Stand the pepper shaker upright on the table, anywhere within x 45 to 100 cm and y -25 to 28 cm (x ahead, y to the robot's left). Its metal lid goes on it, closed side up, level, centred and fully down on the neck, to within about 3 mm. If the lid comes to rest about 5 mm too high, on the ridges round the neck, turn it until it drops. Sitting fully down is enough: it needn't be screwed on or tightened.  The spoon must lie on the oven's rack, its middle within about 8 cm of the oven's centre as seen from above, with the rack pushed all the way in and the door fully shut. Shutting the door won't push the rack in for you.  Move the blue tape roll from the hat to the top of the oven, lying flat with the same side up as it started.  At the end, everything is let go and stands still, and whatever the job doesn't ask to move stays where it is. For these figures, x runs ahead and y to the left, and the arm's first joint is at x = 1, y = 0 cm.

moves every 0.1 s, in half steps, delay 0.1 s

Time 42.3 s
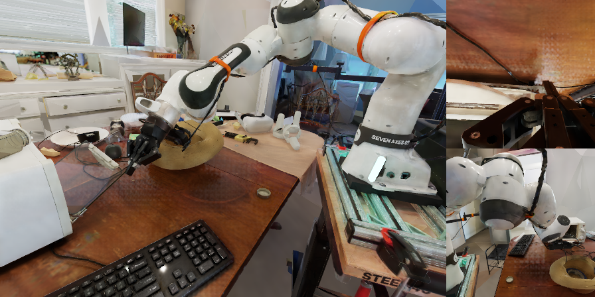C524 R438581379462571440585501448000e556479449

R465450463498504497500
R467442469497504495500
R466430464497504495500
R461424456499504494500
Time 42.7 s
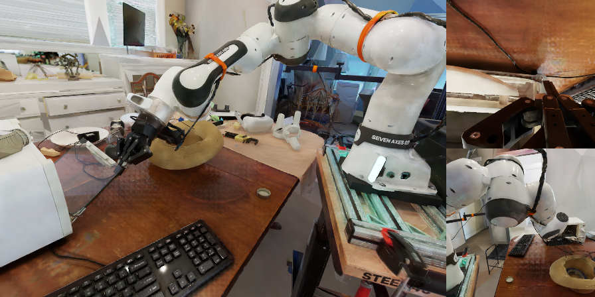C524 R434577374461570440585502448000e553479446

R458422451500504493500
R456428445500502493500
R454432441500502493500
R452440438500502493500
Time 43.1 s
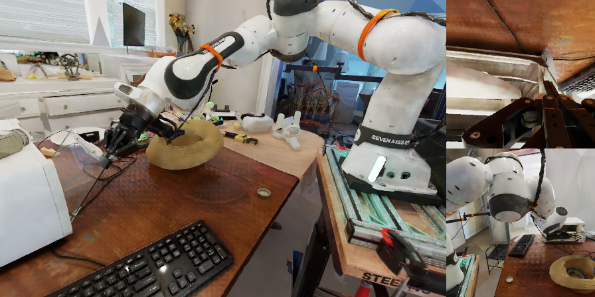C524 R428570368461570440585502447000e550476442

R450446434499502494500
R450456434499502494500
R452464438499504494500
R461472449497504492500
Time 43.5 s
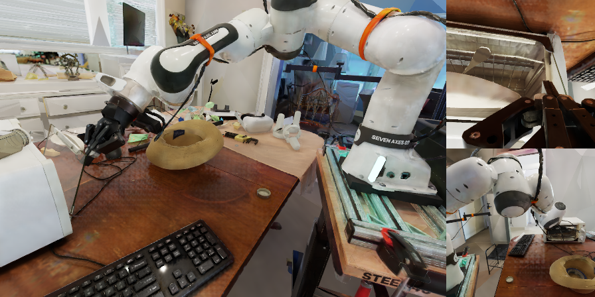C524 R421564360461570440585503448000e546475436

R465482456497504492500
R472488463499502491500
R474492466499502494500
R477494470499504494500
